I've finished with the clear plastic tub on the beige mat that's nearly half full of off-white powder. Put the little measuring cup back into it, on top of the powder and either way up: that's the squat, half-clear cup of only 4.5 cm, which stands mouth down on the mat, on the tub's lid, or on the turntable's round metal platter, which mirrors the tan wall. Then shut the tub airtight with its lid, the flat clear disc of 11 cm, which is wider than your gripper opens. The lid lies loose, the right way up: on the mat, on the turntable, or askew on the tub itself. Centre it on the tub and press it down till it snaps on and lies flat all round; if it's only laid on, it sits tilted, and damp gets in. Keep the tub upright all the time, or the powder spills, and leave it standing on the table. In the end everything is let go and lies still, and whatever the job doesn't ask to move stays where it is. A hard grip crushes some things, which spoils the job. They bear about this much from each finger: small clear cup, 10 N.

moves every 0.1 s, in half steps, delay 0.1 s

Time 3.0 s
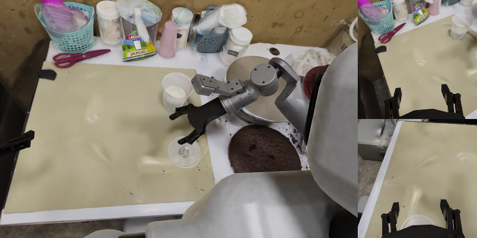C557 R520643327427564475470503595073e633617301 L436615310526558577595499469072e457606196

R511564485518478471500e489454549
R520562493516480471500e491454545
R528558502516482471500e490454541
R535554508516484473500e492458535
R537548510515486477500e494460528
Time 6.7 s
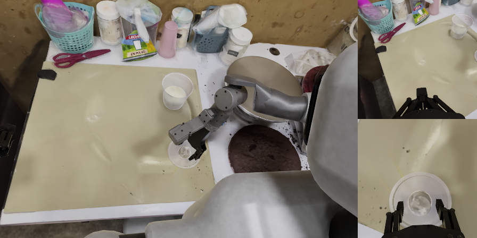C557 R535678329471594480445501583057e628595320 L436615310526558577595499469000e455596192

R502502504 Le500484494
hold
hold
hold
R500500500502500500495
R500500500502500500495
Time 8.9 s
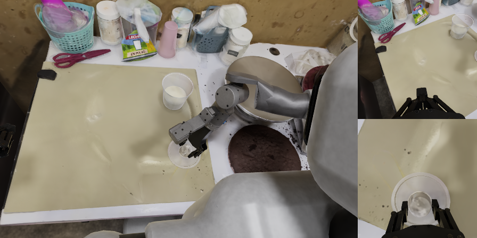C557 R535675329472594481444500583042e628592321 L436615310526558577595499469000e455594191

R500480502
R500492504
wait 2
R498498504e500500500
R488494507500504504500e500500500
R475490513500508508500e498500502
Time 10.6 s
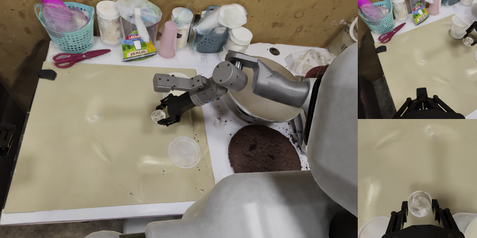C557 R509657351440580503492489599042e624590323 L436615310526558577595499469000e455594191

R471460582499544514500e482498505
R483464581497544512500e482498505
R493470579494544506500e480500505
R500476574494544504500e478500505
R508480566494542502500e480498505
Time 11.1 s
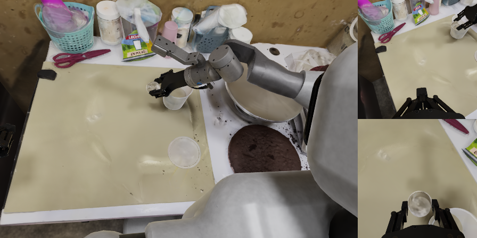C557 R504648372439575526533494594042e619590325 L436615310526558577595499469000e455594191

R519488559492540498500e480498505
R523490549490538497500e480498505
R526494541488536495500e478498503
R528498530488534493500e478498503
R531500522487530491500e480498503
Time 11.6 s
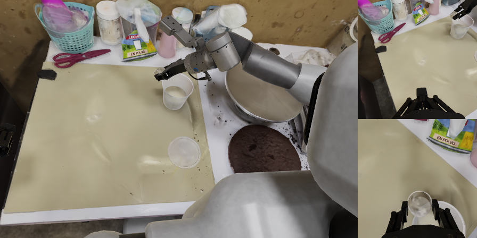C557 R511647385453580538565501576042e614590326 L436615310526558577595499469000e455594191

R531502512487524489500e480498503
R531502508487522489500e482498503
R526502502487520489500e482498503
R524500499487516489500e484498503
R522500495489512491500e486498501
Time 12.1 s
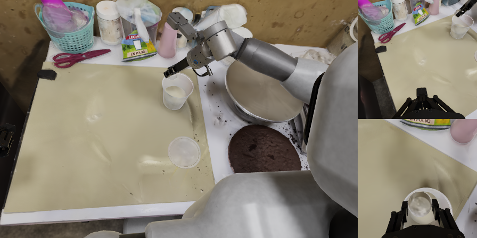C557 R519648387471589536580502560042e610589326 L436615310526558577595499469000e455594191

R520498493490510493500e490498501
R518500491490508493500e488498501
R512498493494506492500e488498501
R510498495496504494500e490500501
R504498496496502496500e494500500
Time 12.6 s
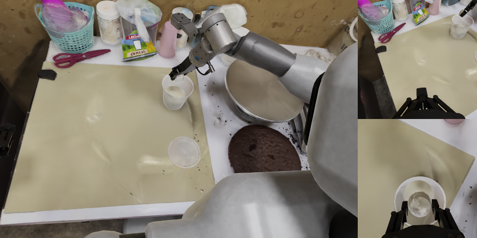C557 R524648385480593530584500554042e608589327 L436615310526558577595499469000e455594191

R502498498e496500500
Re498500500
hold
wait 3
R500512500
R500524500
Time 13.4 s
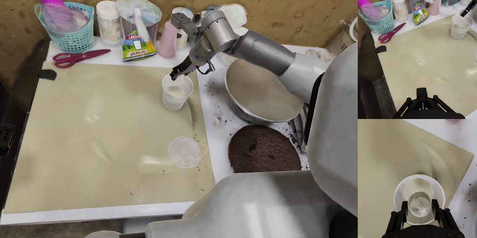C557 R525648385482594529585500553042e607589327 L436615310526558577595499469000e455594191

R500534498
R498534498e500480506
R500534498e500474508
R511528509
R508528506
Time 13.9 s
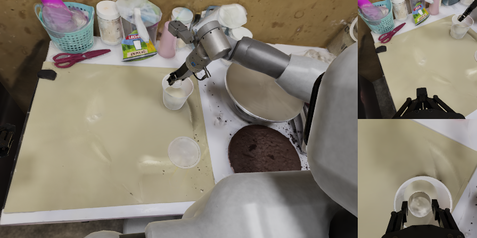C557 R524655384481594529584500554042e607587327 L436615310526558577595499469000e455594191

R504520500
R500518498e498490502
R500520500e498486504
R504520502
R504518502
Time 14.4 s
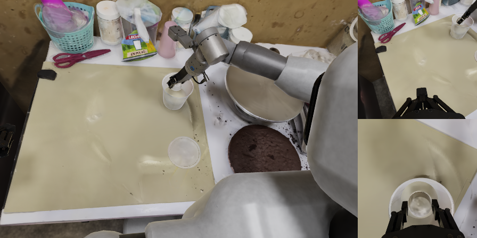C557 R524660385481594529585500553042e606587327 L436615310526558577595499469000e455594191

R502518500
R500518500
R500516498
R500516498e496490502
R502514498e496488504
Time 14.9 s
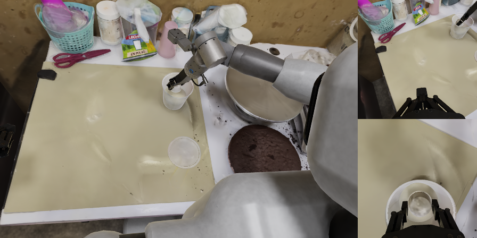C557 R524663385481594529585500553042e606587327 L436615310526558577595499469000e455594191

R504510504
R502510502
R502510500
R500510498
R500512500
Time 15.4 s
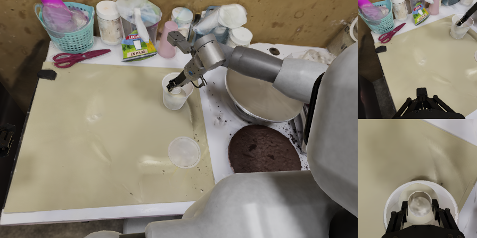C557 R524665385482594529585500553042e605586327 L436615310526558577595499469000e455594191

R500512500
R502512498
R502510498e498492502
R502510498e496492502
R502508504
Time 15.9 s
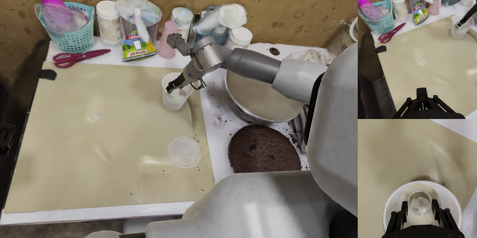C557 R524667385482594529585500553042e605586327 L436615310526558577595499469000e455594191

R500508502
R500508500
R502508498
R502506498
R502506498
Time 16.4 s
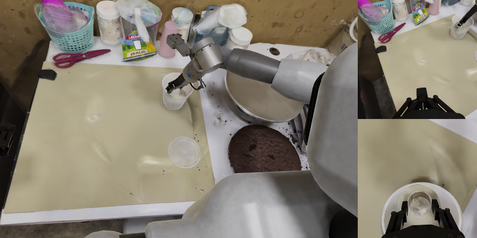C557 R524668385482594529585500553042e604586328 L436615310526558577595499469000e455594191

R502504500
R502504500
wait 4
R500500500500500500514
R500500500500500500506
hold
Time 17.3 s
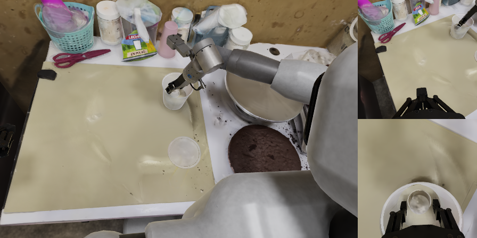C557 R524668385482594529585500553048e604586328 L436615310526558577595499469000e455594191

hold
hold
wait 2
R500488500
R500476500
R500466502
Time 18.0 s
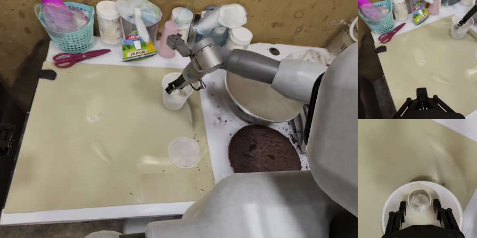C557 R524667385482594529585500553049e605586328 L436615310526558577595499469000e455594191

R500466504
R500466502
R500464502
R498472504
R498474504
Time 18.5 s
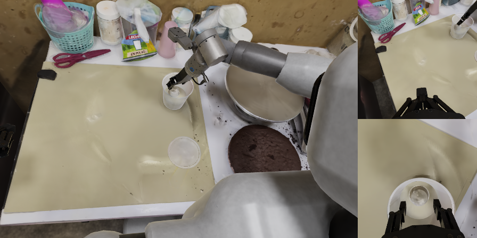C557 R525660385482594529585500553049e606582328 L436615310526558577595499469000e455594191

R500470502
R500464502
R500464504
R500464504
R500464504
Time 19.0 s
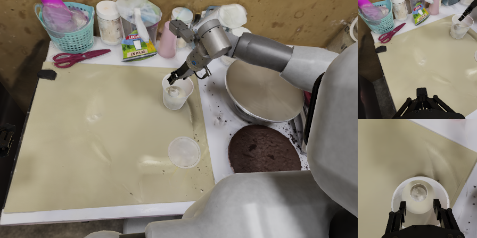C557 R525653385482594529585500553049e607579329 L436615310526558577595499469000e455594191

R498474502
R498486502
R500494502
R500494502
R500494502
hold
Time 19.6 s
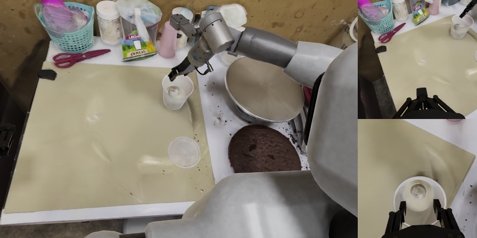C557 R524650385482594529585500553049e607578329 L436615310526558577595499469000e455594191

hold
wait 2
R500500496500502502500e504500500
R503500488504508504500e518502499
R510504473506514506500e534504496
R517510453506518506500e546506495
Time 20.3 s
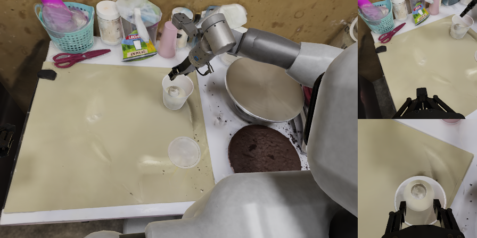C557 R525648384481593532587501549049e610578329 L436615310526558577595499469000e455594191

R528514436504522506500e554506491
R537516420500522506500e557506489
R545516417496522504500e553506487
R542516425494518502500e541504490
R527512450496510500500e526504493
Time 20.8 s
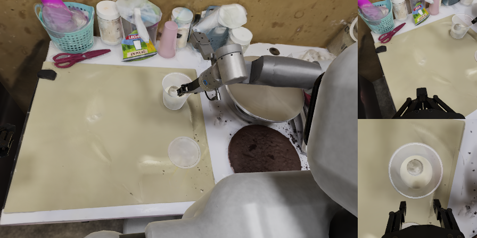C557 R533650368483591537595505530049e622579327 L436615310526558577595499469000e455594191

R513508479e510502497
R504504494
R502504498
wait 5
R500504498e500502500
R504514492502504500500e498502500
R509526481504508500500e498504500
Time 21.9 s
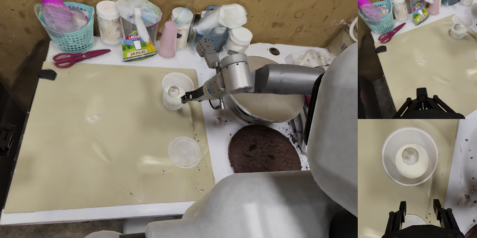C557 R536652363485592537596505526049e625579326 L436615310526558577595499469000e455594191

R512538469506510498500e498508500
R518546461506512498500e496510500
R521552451506514498500e496510500
R525552444506514500500e494512498
R526552436506514502500e496512498
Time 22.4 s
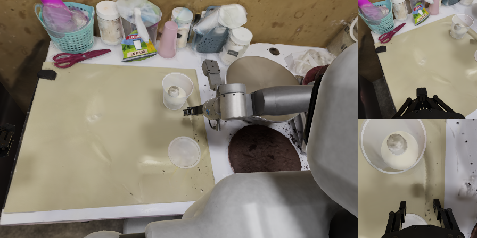C557 R540662355490589545599504514049e624581326 L436615310526558577595499469000e455594191

R532550432504516502500e496512498
R534546428502514504500e496512498
R534540430502512504500e496510498
R534534432502512504500e496510498
R532528438500512504500e496510498
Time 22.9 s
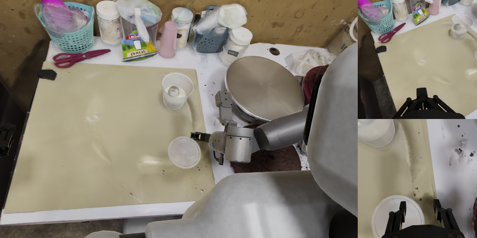C557 R549672340494586550600508499049e624583325 L436615310526558577595499469000e455594191

R527522444498508504500e498508498
R520516459498506504500e498506500
R512510473e498504500
R503504488e498502500
R500500496
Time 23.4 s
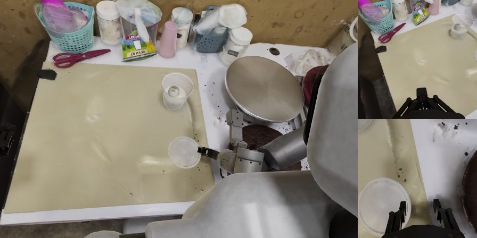C557 R555677330494586551599511492049e624585325 L436615310526558577595499469000e455594191

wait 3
L502500502e500502500
L504502508502500498500e500506502
L511506517504500496500e498512506
L518508527508500494500e497516510
L524510535510502491500e495522514
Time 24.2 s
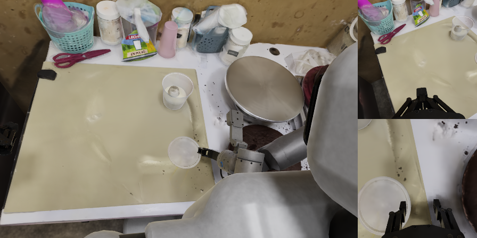C557 R555677330494586550599511493049e624585325 L437616313526556579595498469000e455595192

L530512542509502487500e491526519
L535512552509500485500e489530525
L539514558511500485500e490534527
L548514561511502483500e490536531
L558514565511502483500e488536535
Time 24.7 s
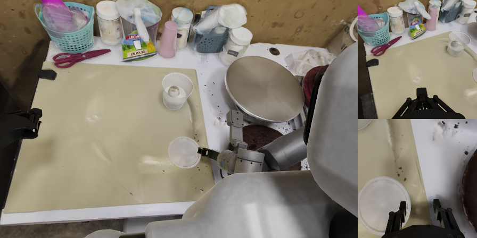C557 R554677330494586550599511493049e624585325 L445619325532546583595490469000e452602197

L564512568511502481500e488538539
L574510570511504481500e486538543
L580510571509504481500e485536549
L588510569507504480500e485536551
L594510565505504480500e485534555
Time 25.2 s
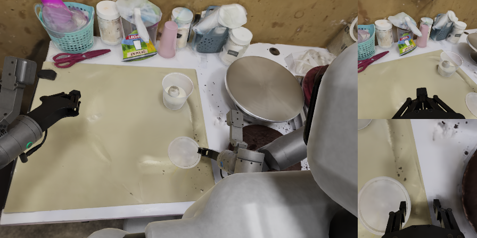C557 R554676330494586550599511493049e624585325 L462623343539533586592478467000e449611208

L598510560501504482500e483530557
L603512556499506484500e484526561
L609512548497508486500e484524563
L610516540493506488500e484520563
L608520532492506492500e484514563
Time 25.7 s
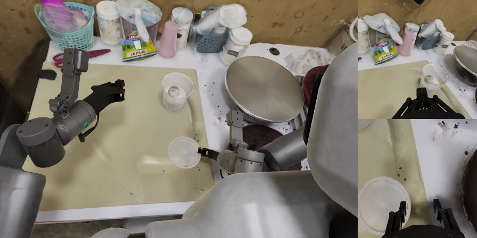C557 R554676330494586550599511493049e624585325 L486627357546528584587464465000e445618222

L609524520492508494500e484510563
L605530510490508497500e484506561
L598538500486508501500e484502561
L590544493484506505500e486498561
L579550483482506507500e485494559
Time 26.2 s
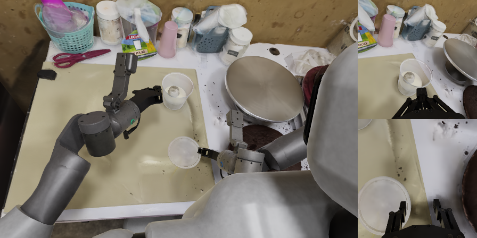C557 R554676330494586550599511493049e624585325 L511636360549536579584458467000e441619237

L569554476483506511500e485490555
L554556471483506515500e485488553
L544558465483504515500e487484549
L530560462485502517500e487482545
L518562459485504521500e488482541
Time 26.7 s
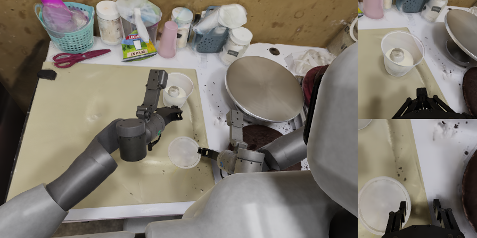C557 R554676330494586550599511493049e624585325 L524652353546554570588463471000e437617250

L506560458483502521500e490482539
L496556460485500521500e490482535
L490550463487502521500e490482531
L484546463489502521500e492482527
L478540467491500519500e491482523
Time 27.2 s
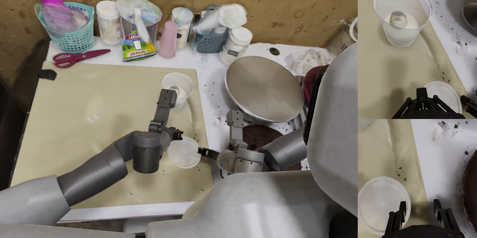C557 R554676330494586550599511493049e624585325 L523668342534571561594476476000e435612259

L478534471491498517500e493484520
L479526477493500514500e495488516
L483520481495500512500e497490512
L485516485497500510500e496492508
L494506492e498496506
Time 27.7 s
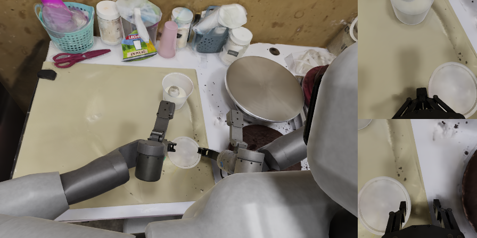C557 R554676330494586550599511493049e624585325 L518676336523579556597488478000e433609263

Le498498502
hold
L502498502
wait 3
R500500500500500500460
R500500500500500500460
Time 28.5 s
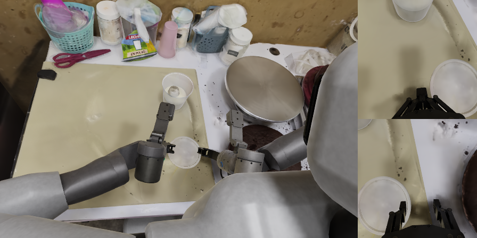C557 R554676330494586550599511493049e624585325 L517676335522580556597489478000e433608263

R500500500500500500464
R500500500500500500484
hold
hold
hold
